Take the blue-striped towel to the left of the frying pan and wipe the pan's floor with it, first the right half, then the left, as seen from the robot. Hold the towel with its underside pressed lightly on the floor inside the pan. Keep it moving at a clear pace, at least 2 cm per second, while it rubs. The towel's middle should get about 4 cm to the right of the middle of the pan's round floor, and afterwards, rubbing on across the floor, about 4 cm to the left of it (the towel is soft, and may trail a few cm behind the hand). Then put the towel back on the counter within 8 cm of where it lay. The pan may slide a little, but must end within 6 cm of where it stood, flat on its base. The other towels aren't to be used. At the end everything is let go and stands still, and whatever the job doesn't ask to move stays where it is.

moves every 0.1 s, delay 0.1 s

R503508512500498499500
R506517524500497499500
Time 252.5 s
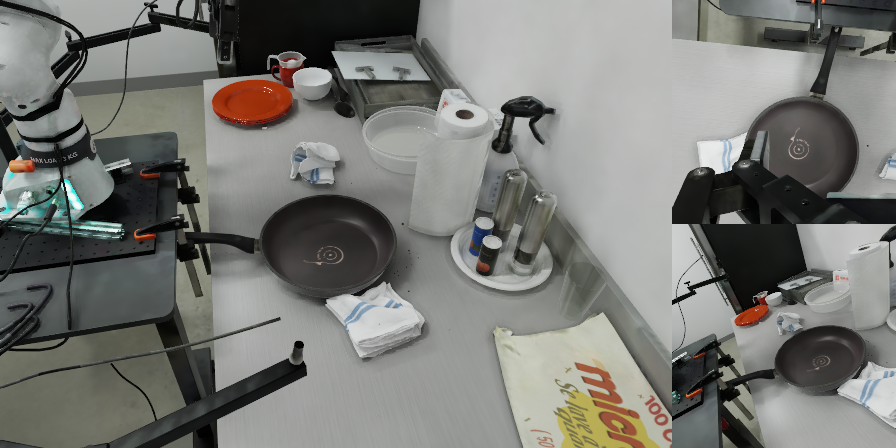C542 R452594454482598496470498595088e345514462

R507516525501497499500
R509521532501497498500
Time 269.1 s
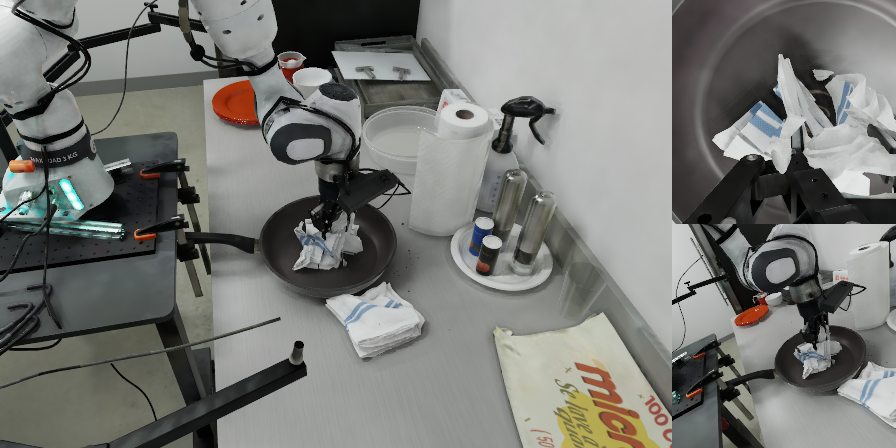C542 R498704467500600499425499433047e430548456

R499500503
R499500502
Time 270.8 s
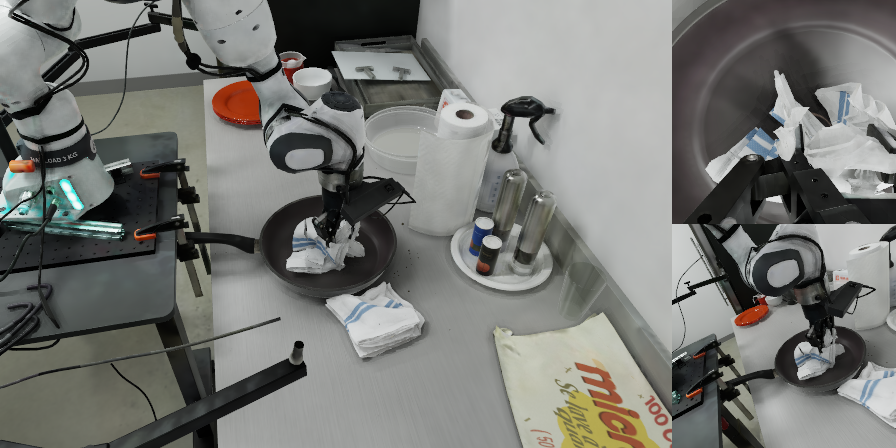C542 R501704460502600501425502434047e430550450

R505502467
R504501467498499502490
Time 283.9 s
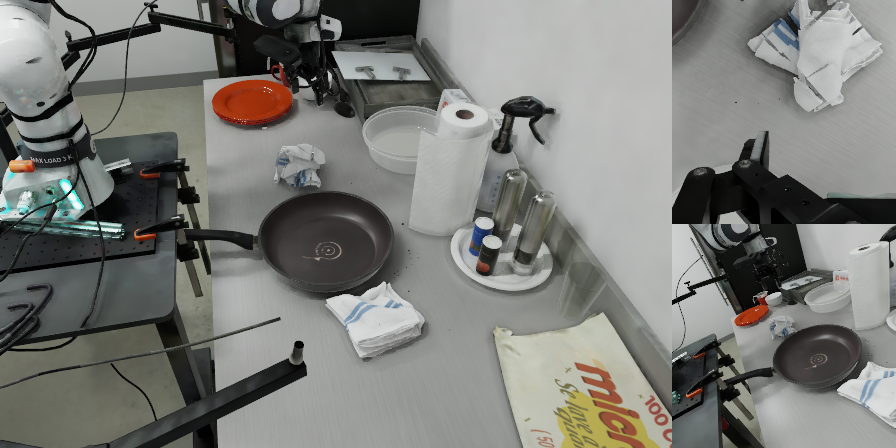C542 R479671553502600500433501574088e409531496

R495500497
R498499498
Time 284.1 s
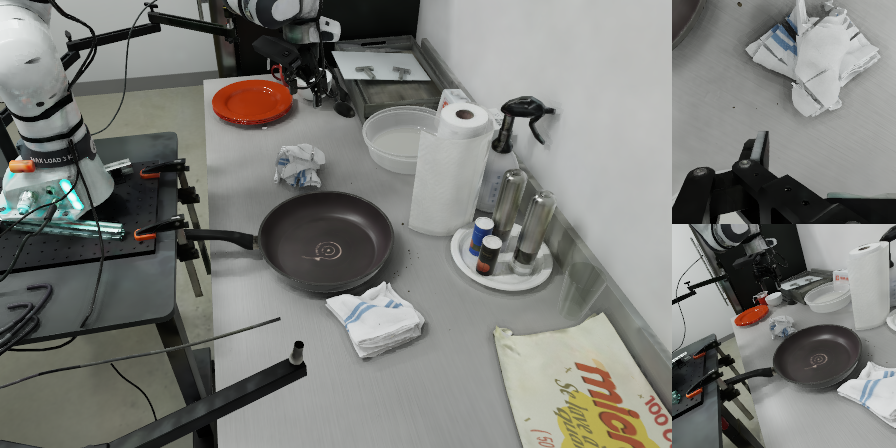C542 R478672552500600500433500574088e409531496

hold
hold
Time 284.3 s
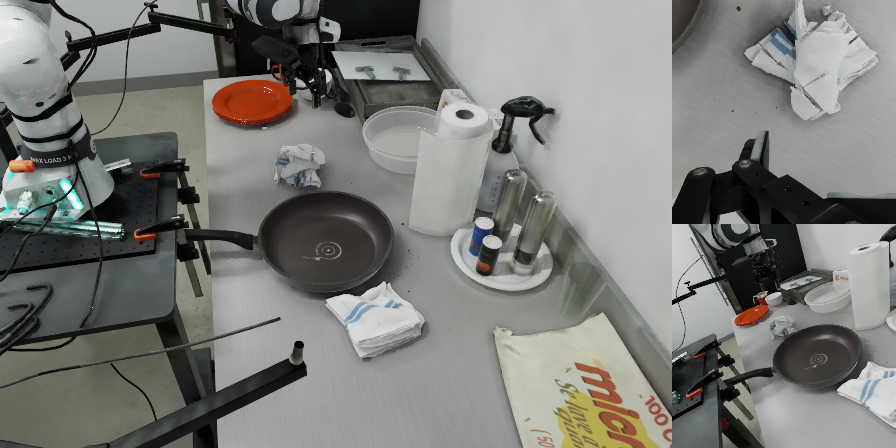C542 R478672552499600499433500574088e409530495

hold
hold
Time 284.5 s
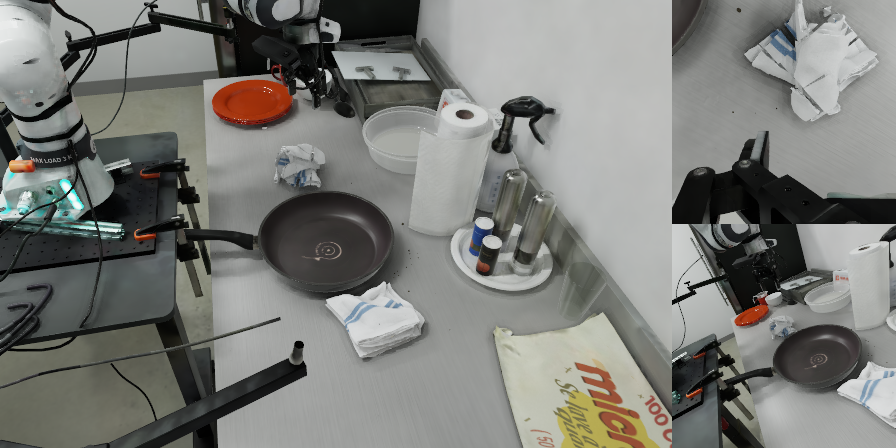C542 R478672552499600499433500574088e409530495

hold
hold
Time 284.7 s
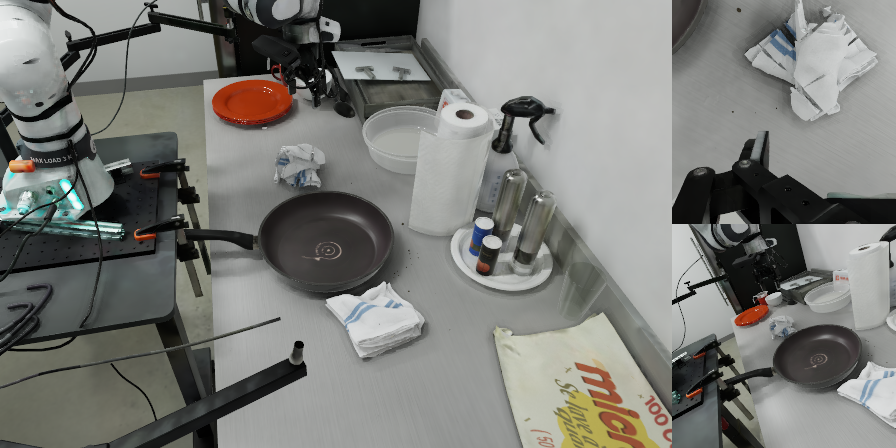C542 R478671552499600499433500574088e409530495

hold
hold
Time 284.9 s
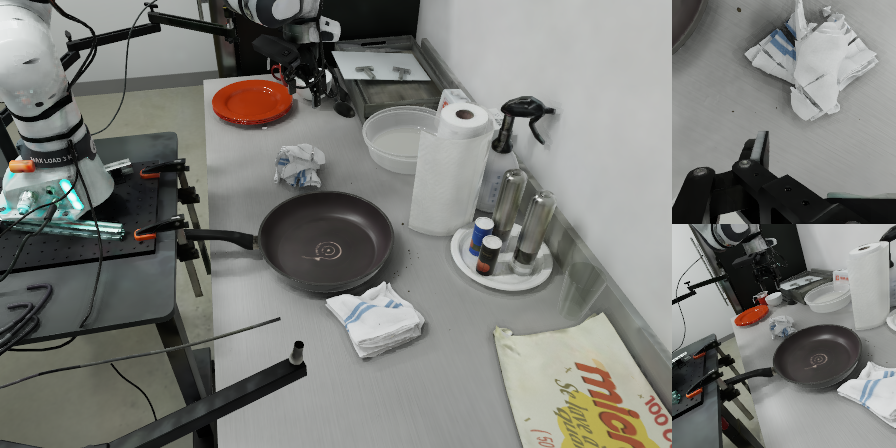C542 R478671552499600499433500574088e409530495

hold
hold
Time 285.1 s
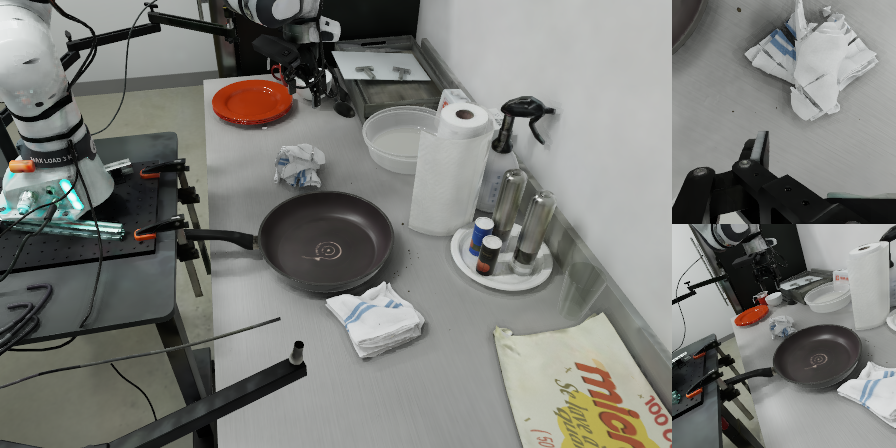C542 R478671552499600499433500574088e409530495

hold
hold
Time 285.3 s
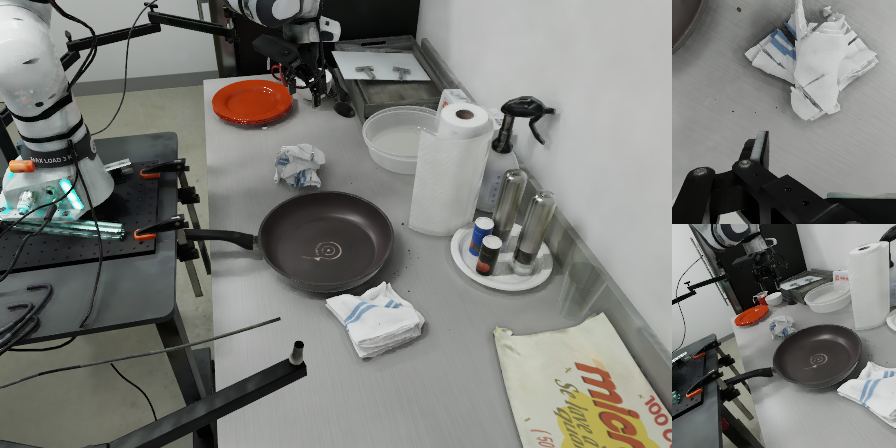C542 R478671552499600499433500574088e409530495

hold
hold
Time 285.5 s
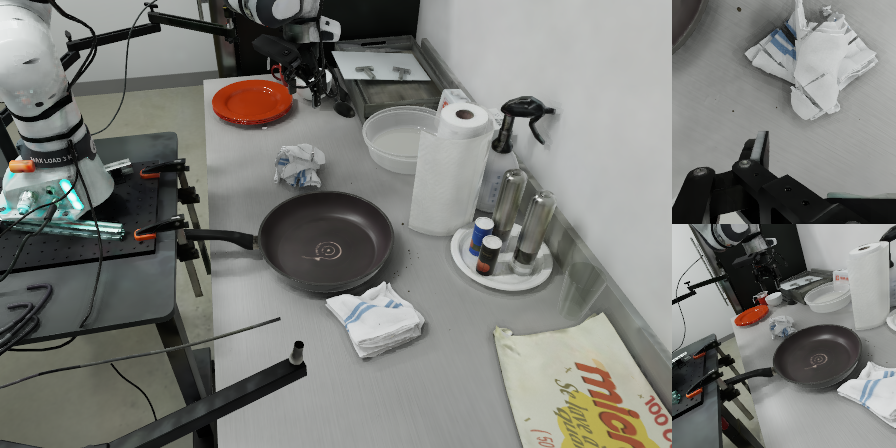C542 R478671552499600499433500574088e409530495

hold
hold
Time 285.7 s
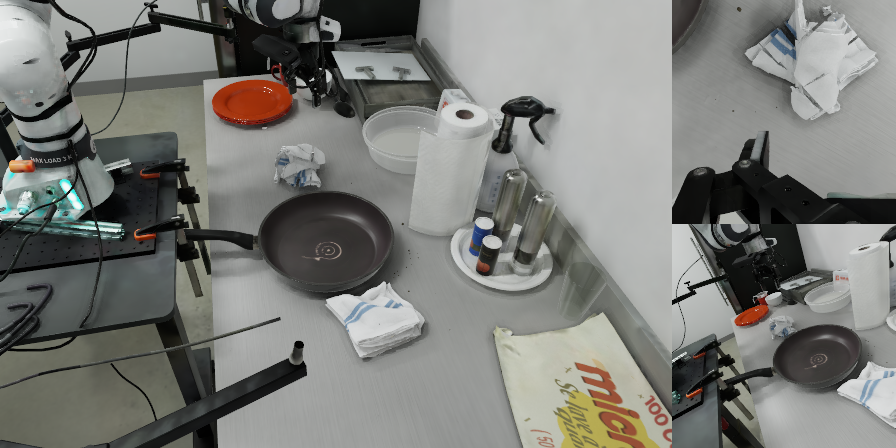C542 R478671552499600499433500574088e409530495

hold
hold
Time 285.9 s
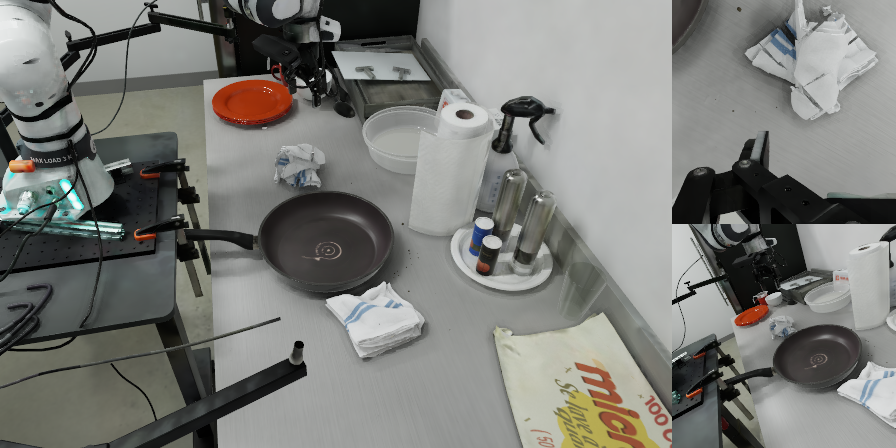C542 R478671552499600499433500574088e409530495

done
